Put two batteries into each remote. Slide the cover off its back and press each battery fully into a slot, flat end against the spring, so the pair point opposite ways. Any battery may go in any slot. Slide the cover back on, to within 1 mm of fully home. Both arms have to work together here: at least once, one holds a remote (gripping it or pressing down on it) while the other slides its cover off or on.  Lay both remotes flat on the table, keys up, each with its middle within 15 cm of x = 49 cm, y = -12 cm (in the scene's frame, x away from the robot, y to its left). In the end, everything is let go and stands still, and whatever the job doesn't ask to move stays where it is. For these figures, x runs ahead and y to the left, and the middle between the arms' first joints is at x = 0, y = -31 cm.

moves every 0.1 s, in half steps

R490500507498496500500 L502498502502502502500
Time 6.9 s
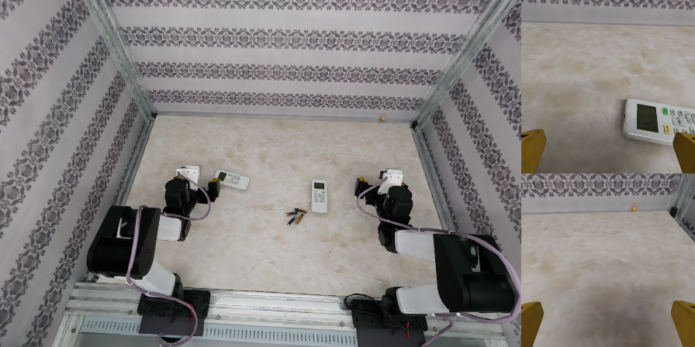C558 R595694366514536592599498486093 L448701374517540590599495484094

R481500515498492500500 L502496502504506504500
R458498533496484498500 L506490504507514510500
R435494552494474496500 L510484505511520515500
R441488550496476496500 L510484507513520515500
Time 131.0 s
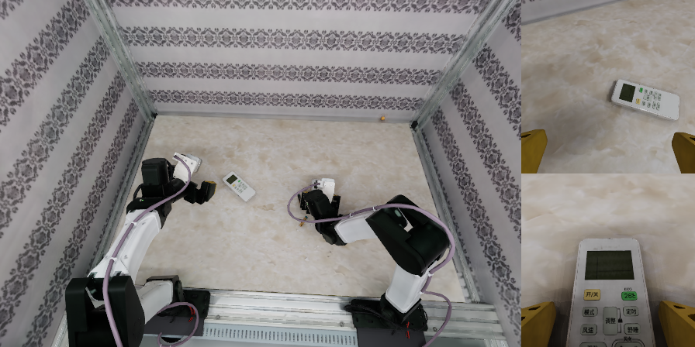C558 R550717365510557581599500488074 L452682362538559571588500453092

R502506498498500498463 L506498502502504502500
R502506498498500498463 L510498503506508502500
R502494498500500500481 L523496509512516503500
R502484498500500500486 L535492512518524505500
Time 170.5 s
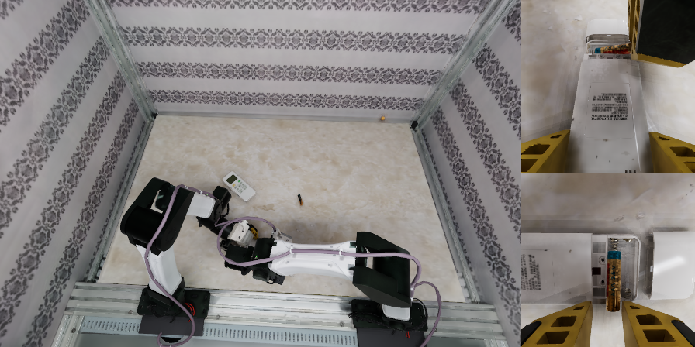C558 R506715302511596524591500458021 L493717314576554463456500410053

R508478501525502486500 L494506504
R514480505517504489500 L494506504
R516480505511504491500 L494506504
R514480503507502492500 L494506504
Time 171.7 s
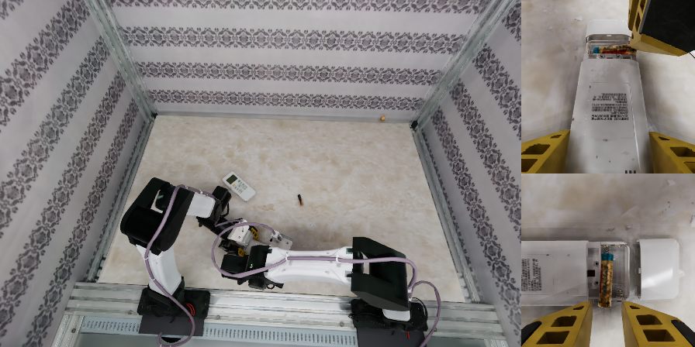C558 R508713302518593533590499456021 L493717314576554463456500410053

R496498500 L494506504
L494506504
L494506504
L494506504
L494506504
L494506504
L494506504
L494506504
R498498500498498502486 L494506504
R498498500498498502486 L494506504
R498498500498500502494 L494506504
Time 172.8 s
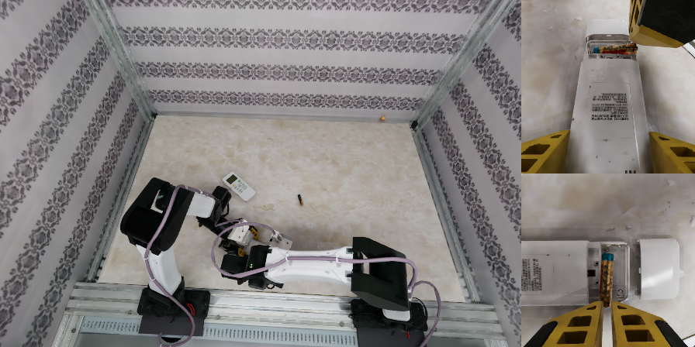C558 R508713302518593533590499456005 L493717314576554463456500410053

L494506504
L494506504
L494506504
R498500500 L494506504
R496502498 L494506504
R496508496 L494506504
R496512496500500500500 L494506504
R498516500 L494506504
R500518504 L494506504
R502522506 L494506504
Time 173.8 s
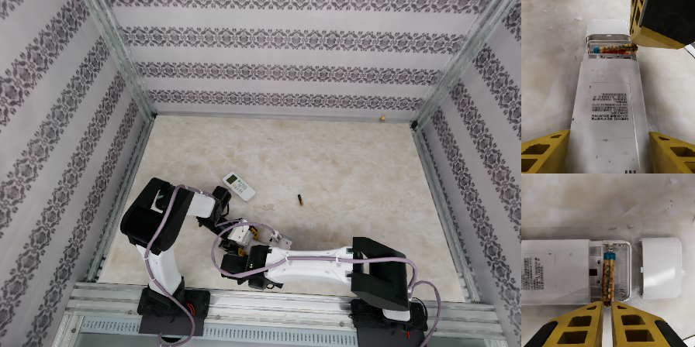C558 R507713302517593533590499456005 L493717314576554463456500410053

R506524508 L494506504
R511526509 L494506504
R515526513 L494506504
R515524515 L494506504
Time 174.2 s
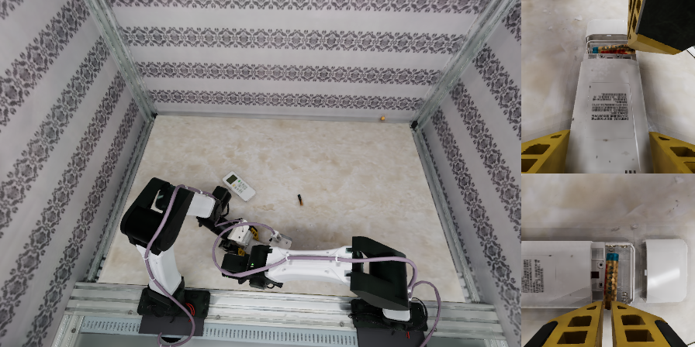C558 R507714303516593533590500457005 L493717314576554463456500410053

R515522517 L494506504
R515522517 L494506504
R517522519 L494506504
R515524517 L494506504
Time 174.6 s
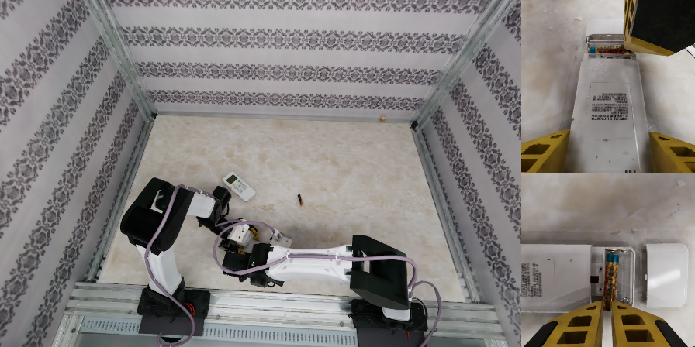C558 R508714303516593532591499458005 L493717314576554463456500410053

R517526517 L494506504
R517528515502504498494 L494506504
R517530515502504498494 L494506504
R511526515 L494506504
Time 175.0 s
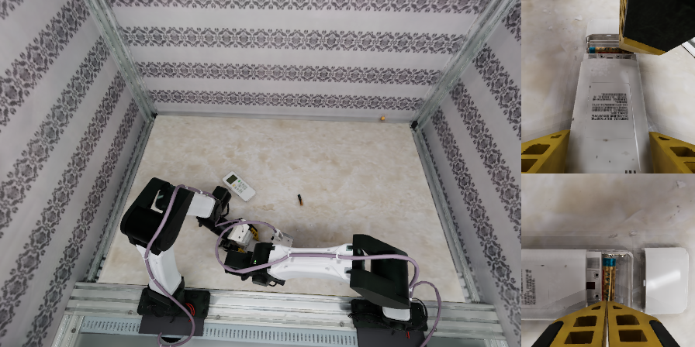C558 R509715304516593532590500457000 L493717314576554463456500410053

R511522511 L494506504
R509520509 L494506504
R511518509 L494506504
R511518509 L494506504
R510518507 L494506504
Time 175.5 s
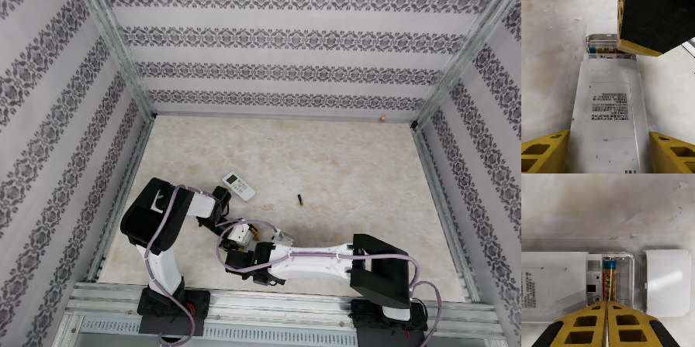C558 R509716304515594532590500457000 L493717314576554463456500410053

R508518507 L494506504
R508518507 L494506504
R508518507 L494506504
R508516507 L494506504
R508518507 L494506504
R508518507 L494506504
R508516507 L494506504
R508518507 L494506504
R508516507 L494506504
R504502504 L494506504
R500490500 L494506504
R500482500 L494506504
R500476500 L494506504
R503458512500498496514 L494506504
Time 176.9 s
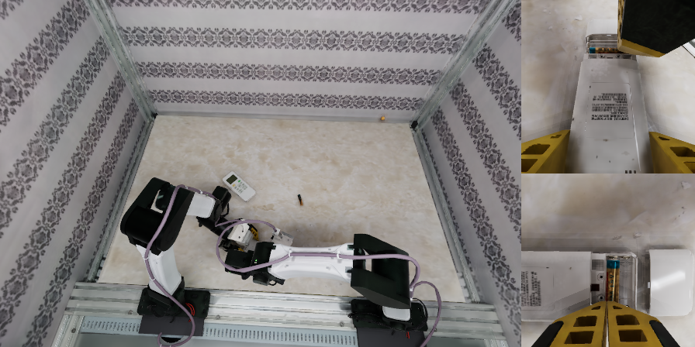C558 R508715305514594532590501457001 L493717314576554463456500410053

R507442522498494494507 L494506504
R517430549496482496509 L494506504
R522420571494472498500 L494506504
R529426580496464500513 L494506504
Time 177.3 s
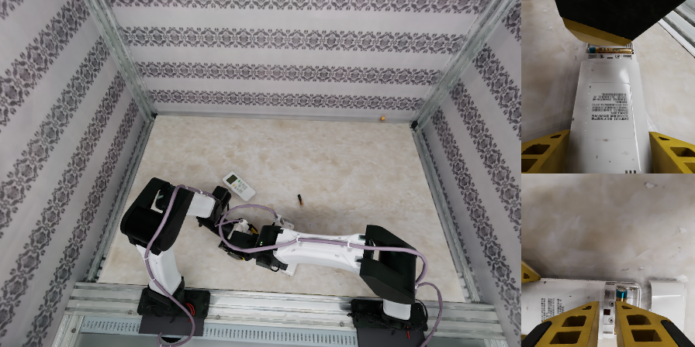C558 R510708315512594532592501462013 L493717314576554463456500410053

R527440578496458502510 L494506504
R521456571496454502505 L494506504
R516474569498452504500 L494506504
R517484571500452504500 L494506504
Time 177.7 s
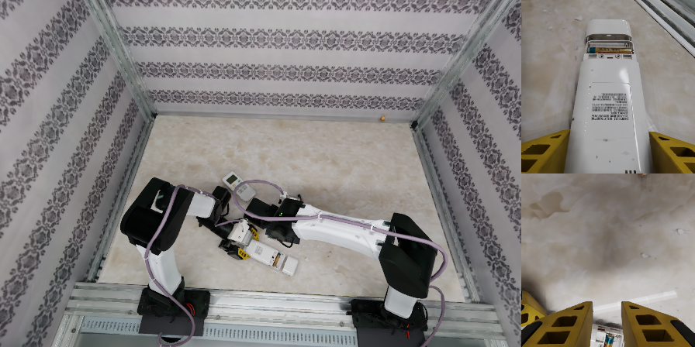C558 R517704328508594533597499477020 L493717314576554463456500410053

R517486571502452506500 L494506504
R501482550504462508500 L494506504
R499484550509462509500 L494506504
R504488556513460509500 L494506504
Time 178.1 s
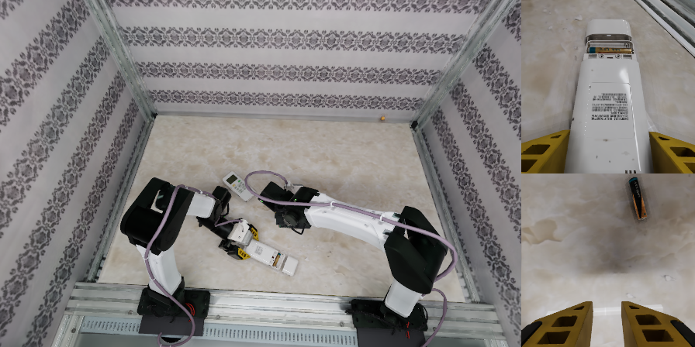C558 R523705337505594534600498493020 L493717314576554463456500410053

R514494567515458509500 L494506504
R519496573517462509500 L494506504
R508496566517464511500 L494506504
R495492554517466511500 L494506504
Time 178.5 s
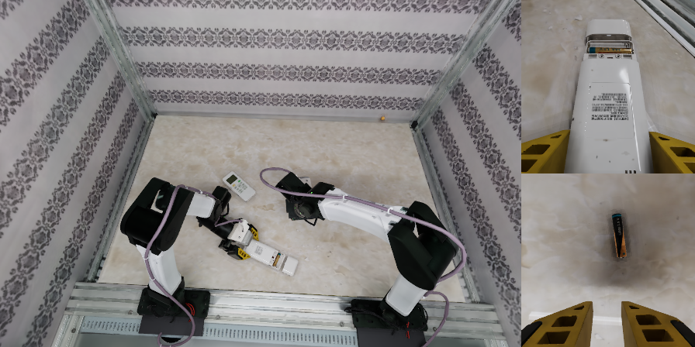C558 R531709346501593537600496507020 L493717314576554463456500410053

R489488547517470513500 L494506504
R480482535515478513500 L494506504
R480482529513482513500 L494506504
R480480527511486513500 L494506504
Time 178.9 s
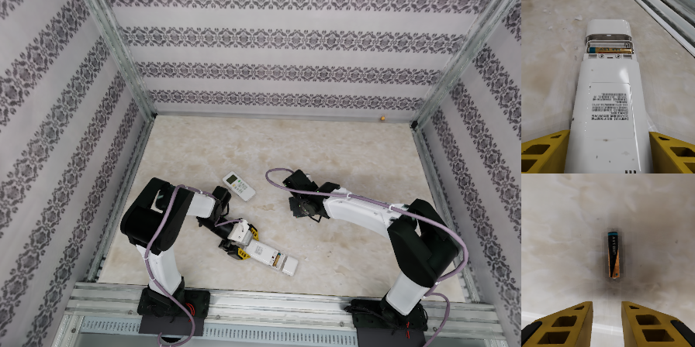C558 R533711350498592539599496516020 L493717314576554463456500410053

R484484525511488511500 L494506504
R487486523509490511500 L494506504
R485488521509490511500 L494506504
R483486521509492511500 L494506504
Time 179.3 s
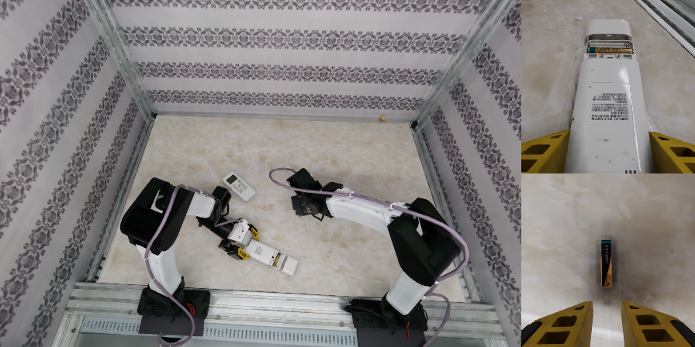C558 R534712352496591540598496518020 L493717314576554463456500410053

R483486519509492511500 L494506504
R483488517507494512500 L494506504
R483488513507494512500 L494506504
R479486513507496512500 L494506504
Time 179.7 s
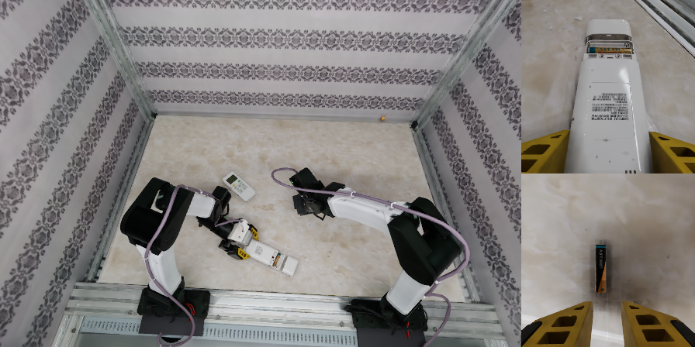C558 R536713353496591541598496520020 L493717314576554463456500410053

R477484511505496512500 L494506504
R475482512505496512500 L494506504
R477482509505496512500 L494506504
R477482511505496512500 L494506504
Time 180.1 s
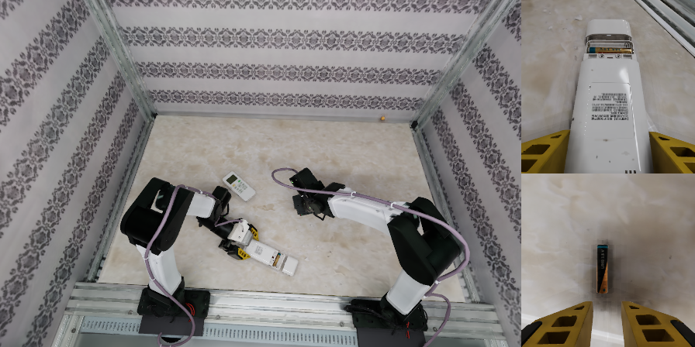C558 R535713353494591541598497520020 L493717314576554463456500410053

R479482511507496510500 L494506504
R483482509504498508500 L494506504
R489484509504498506500 L494506504
R490486507 L494506504
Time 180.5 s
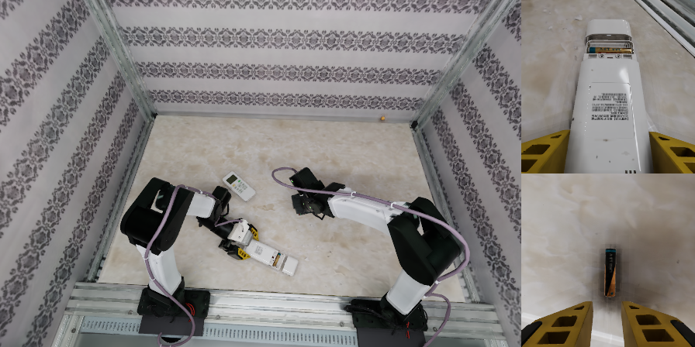C558 R533712354491590542598499521020 L493717314576554463456500410053

R492486506 L494506504
R494488506 L494506504
R496492504 L494506504
R498496502 L494506504
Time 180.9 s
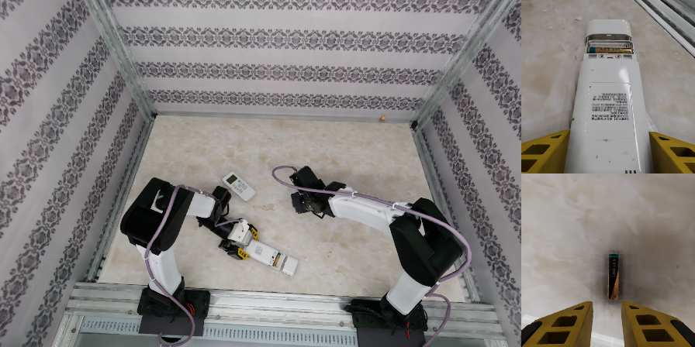C558 R533711354490590543598501522020 L493717314576554463456500410053

L494506504
L494506504
L494506504
R502502500 L494506504
R502506502 L494506504
R504514504500502498500 L494506504
R506520508 L494506504
R508530507 L494506504
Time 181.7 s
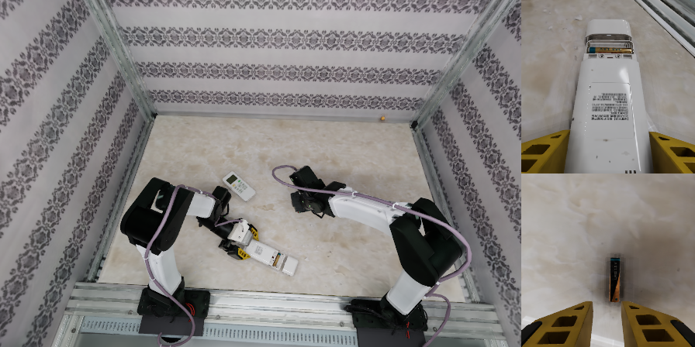C558 R532710355489589544598501522020 L493717314576554463456500410053

R512540505 L494506504
R514548501496504496500 L494506504
R516558495494504494500 L494506504
R517564489492504493500 L494506504
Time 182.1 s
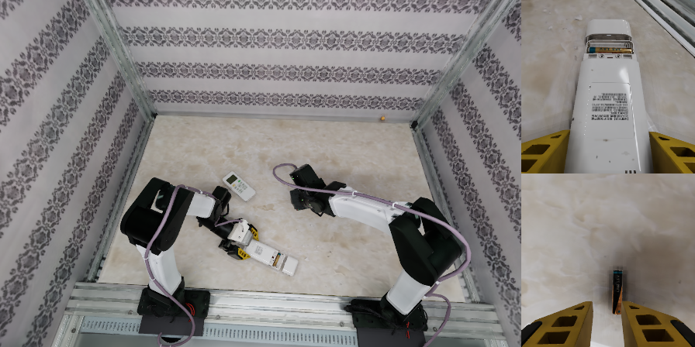C558 R531710358487587547598503522020 L493718314576554463456500410053

R521570485490502493500 L494506504
R521568485490502493500 L494506504
R521564487490502493500 L494506504
R519560487490502493500 L494506504
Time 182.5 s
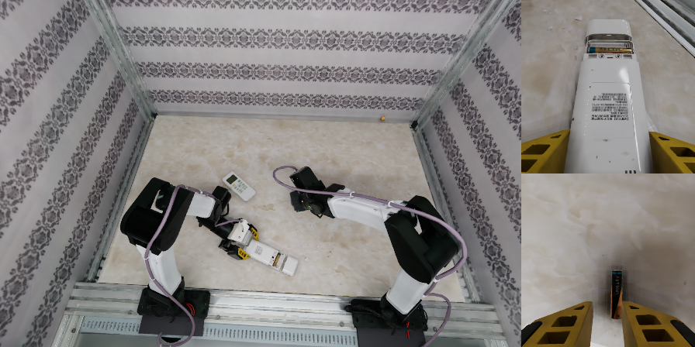C558 R531712358487587548598503521020 L493718314576554463456500410053

R519558485490502493500 L494506504
R519556483489502491500 L494506504
R519556481487502491500 L494506504
R521554481487502491500 L494506504
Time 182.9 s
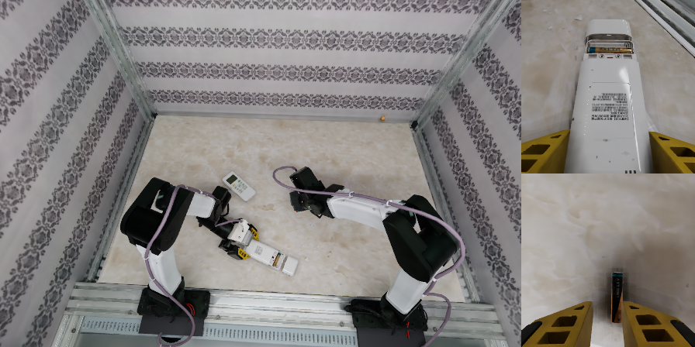C558 R531713358487587548598503521020 L493718314576554463456500410053

R519552481487502491500 L494506504
R519550481489502491500 L494506504
R519550481489502491500 L494506504
R519544483490502493500 L494506504
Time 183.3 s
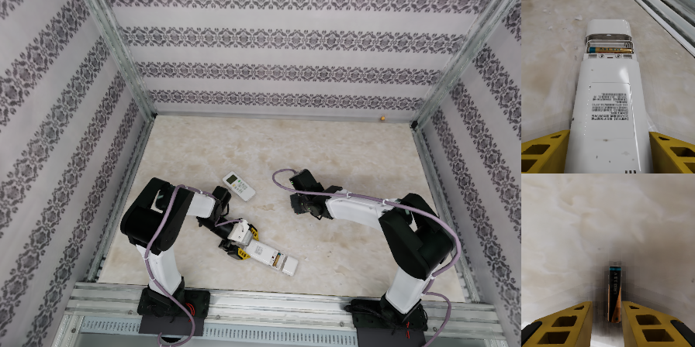C558 R532716357489588546598502521020 L493718314576554463456500410053

R513526489494502494500 L494506504
R506508498 L494506504
L494506504
R504502502 L494506504
R504502500 L494506504
L494506504
L494506504
L494506504
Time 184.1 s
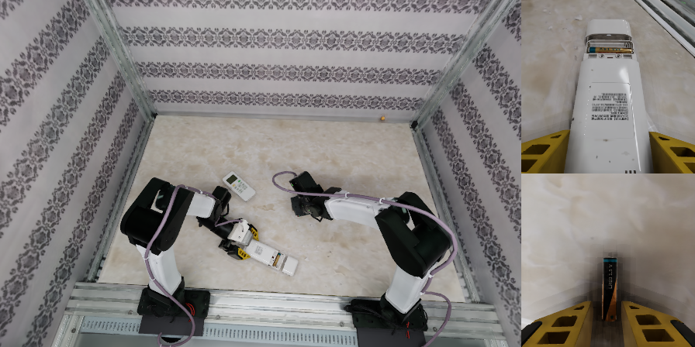C558 R533719356490590543598500521020 L493718314576554463456500410053

R502502500500502500479 L494506504
R502502500500500500479 L494506504
R502502500500500500491 L494506504
R502500500500500500491 L494506504
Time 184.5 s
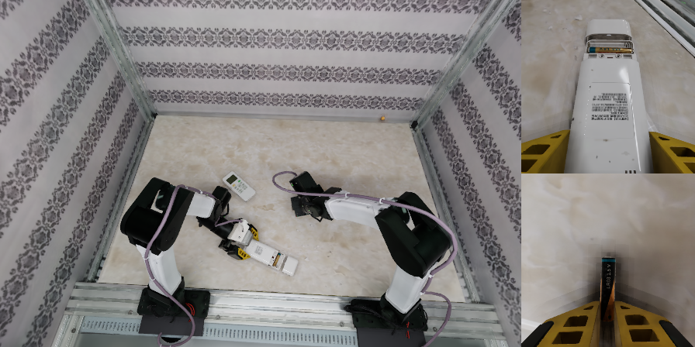C558 R533719356490589544598500521009 L493718314576554463456500410053

R502500500500500500491 L494506504
R502496498 L494506504
R502492498 L494506504
R502482498 L494506504
R502472498 L494506504
R500460494498494496491 L494506504
R497450490498488494491 L494506504
R489442487495476490491 L494506504
R483436483495464488491 L494506504
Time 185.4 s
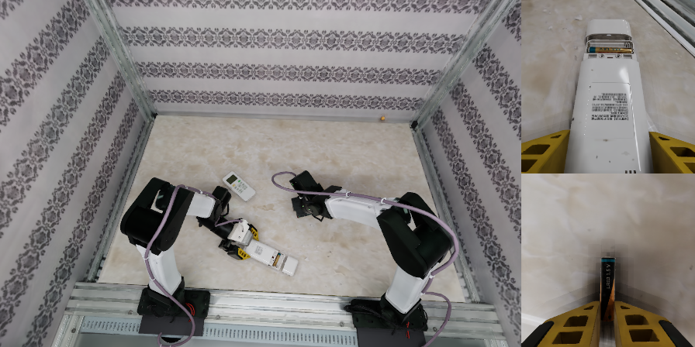C558 R535719354493591540597497525009 L493718314576554463456500410053

R473434480497454486491 L494506504
R466434474495446486491 L494506504
R464438468493442486491 L494506504
R458438463491438489491 L494506504
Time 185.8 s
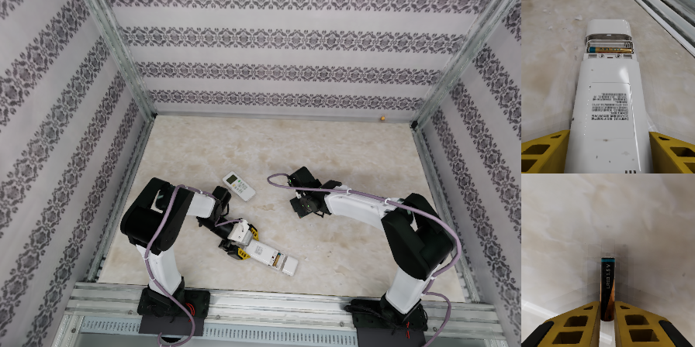C558 R533715353494593536589489544009 L493718314576554463456500410053

R459440458491436489491 L494506504
R459438458491436491491 L494506504
R459438456491436491491 L494506504
R461438456491434491491 L494506504
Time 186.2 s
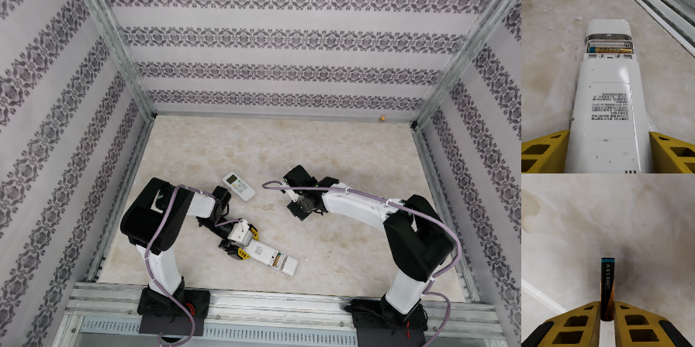C558 R530712349493595530573485566009 L493718314576554463456500410053

R461438454492434493491 L494506504
R463438452492434493491 L494506504
R465440450490436495491 L494506504
R465440450490434495491 L494506504
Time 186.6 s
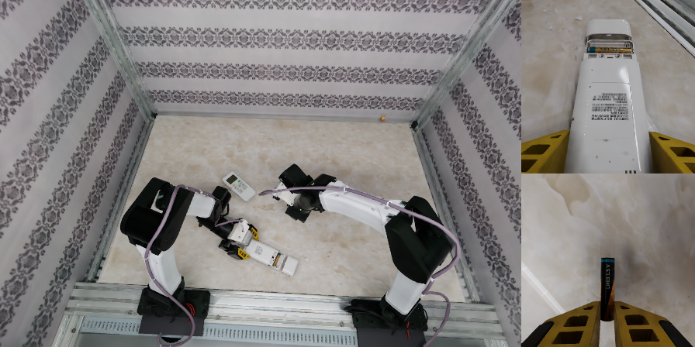C558 R528710345493597525554483582009 L493718314576554463456500410053

R467444450490434497491 L494506504
R469448448490434497491 L494506504
R471454446490434497491 L494506504
R468456444488434497491 L494506504
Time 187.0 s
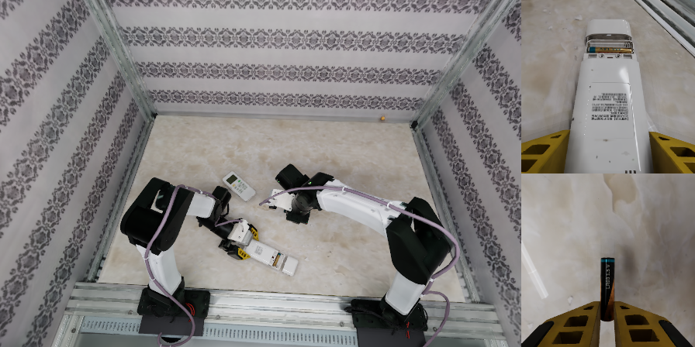C558 R525707341492598518529485594009 L493718314576554463456500410053

R468458444488434499491 L494506504
R468460444488434499491 L494506504
R472466442486434499491 L494506504
R474468442486434499491 L494506504
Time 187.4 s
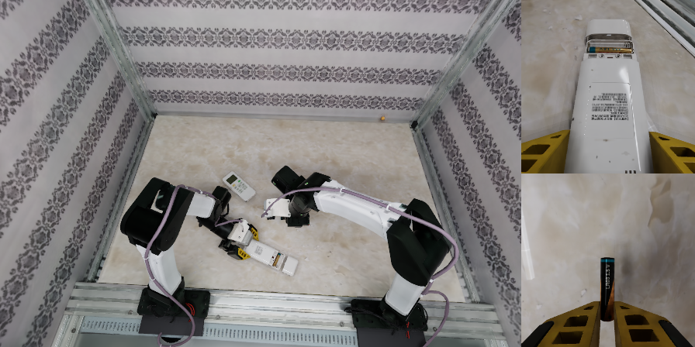C558 R523706335492599512497488599009 L493718314576554463456500410053

R474470442484434499491 L494506504
R476474439484434499491 L494506504
R476476437482434499491 L494506504
R478480435482434499492 L494506504
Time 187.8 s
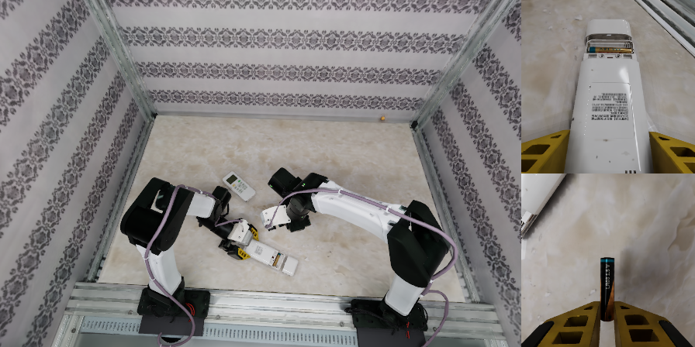C558 R521704331491599507470491595009 L493718314576554463456500410053

R480484435480434499492 L494506504
R482488435480434499492 L494506504
R484492433478434499492 L494506504
R484494433478434501492 L494506504
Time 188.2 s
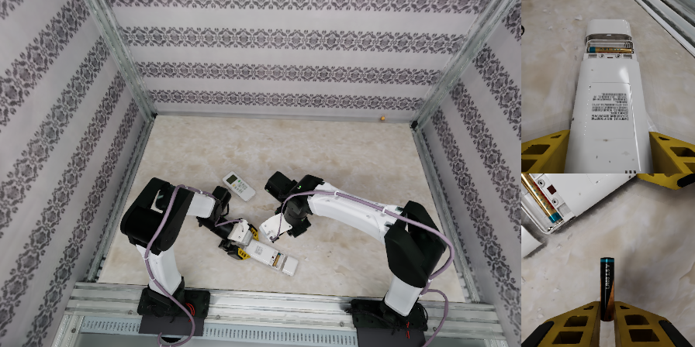C558 R520705325492600500445495583009 L493718314576554463456500410053

R484496433478436501492 L494506504
R484498433478436503492 L494506504
R486500431478436503492 L494506504
R488502431476440502492 L494506504
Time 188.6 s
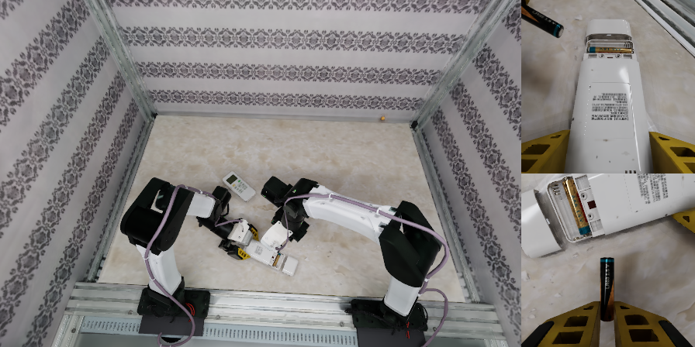C558 R518707322492600495426498567009 L493718314576554463456500410053

R494498438478454501492 L494506504
R496502440478464499492 L494506504
R496500442480472499492 L494506504
R496502440480474499492 L494506504
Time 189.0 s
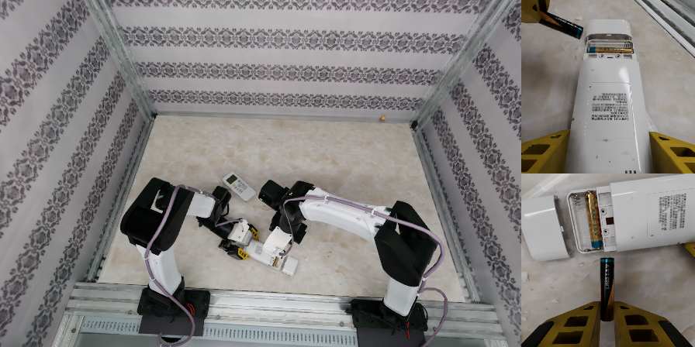C558 R517708318493599491415499553009 L493718314576554463456500410053

R498502444480480499492 L494506504
R501504446482484499492 L494506504
R499506448482488499492 L494506504
R497506450484490499492 L494506504
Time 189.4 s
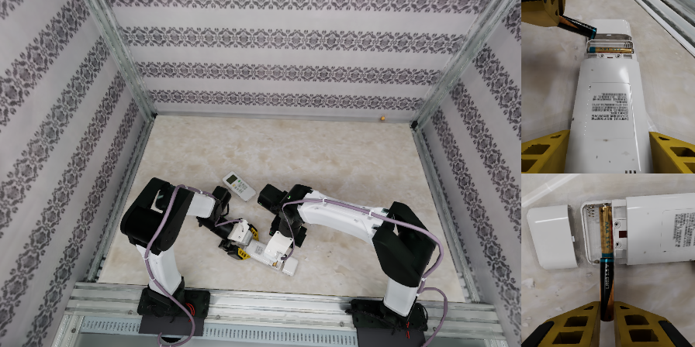C558 R517710315495599489413501549009 L493718314576554463456500410053

R491504454484490501492 L494506504
R491504458486492501492 L494506504
R492502462486492501492 L494506504
R492498464486494503492 L494506504
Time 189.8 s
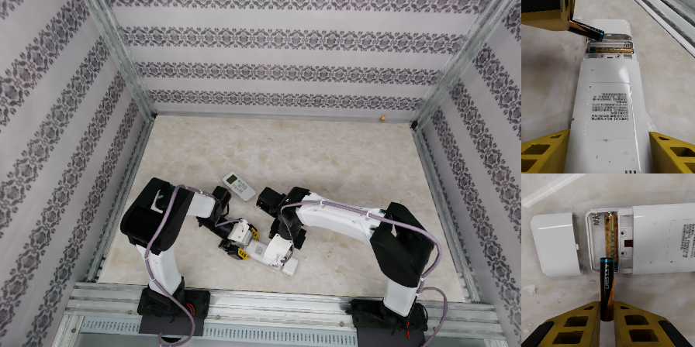C558 R517711314495599488412502548009 L493718314576554463456500410053

R492496466488494503492 L494506504
R492494466488494503492 L494506504
R494494466488494503492 L494506504
R496494470488496501492 L494506504
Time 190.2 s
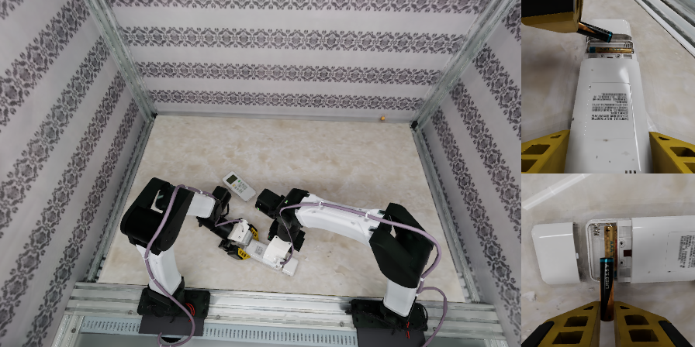C558 R516711313495599487412501547009 L493718314576554463456500410053

R501494478490496501492 L494506504
R505496486494498498492 L494506504
R507496490 L494506504
R508496494 L494506504
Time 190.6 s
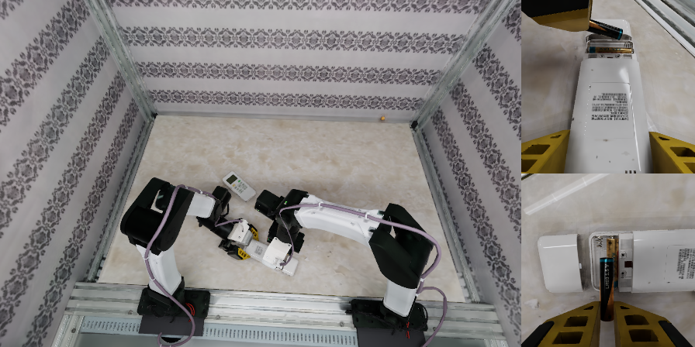C558 R515711310494598483411502546009 L493718314576554463456500410053

R508496496 L494506504
R504496498 L494506504
L494506504
L494506504
